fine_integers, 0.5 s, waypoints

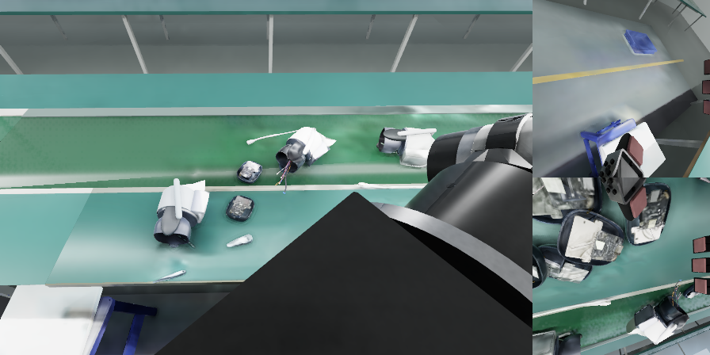R 147 -574 98, 14 59 -80, 99 -13 7, 104, tips -34 88 164, 32 199 219, 27 224 193, 28 243 162. L 462 513 226, 74 -14 -65, -16 -99 4, 117, tips -33 -92 163, 54 -218 212, 49 -244 186, 46 -262 154. Base. Head -40 52. Camera 97 -42 908, 48 -40 -78, -64 -77 1
14685,-57391,9813,-19920,-17882,-7337,10374,-3352,8751,16388,3204,19907,21866,2706,22371,19263,2772,24319,16188,46247,51344,22632,27624,-1964,12614,11721,-3345,-9206,16271,5418,-21814,21183,4906,-24434,18631,4640,-26156,15353,0,0,0,-6987,9022

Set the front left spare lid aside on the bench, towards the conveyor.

14515,-57433,6830,-19913,-17905,-7357,10371,-3432,8753,16323,3240,19945,21899,2773,22400,19282,2790,24330,16195,46253,51315,22628,27618,-1983,12617,11635,-3347,-9175,16338,5474,-21834,21193,4943,-24450,18638,4636,-26156,15353,-3,0,14,-6983,9038
